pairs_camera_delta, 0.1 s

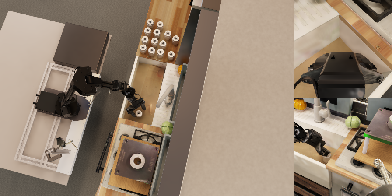R -42 63 1274, 36 68 64, -81 57 -16, 47. Camera 1241, 0 -21 -98

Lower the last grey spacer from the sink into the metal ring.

position x=+0 y=+7 z=+0 rotation rx=+0.2 ry=+0.3 rz=+1.3 grip=+1
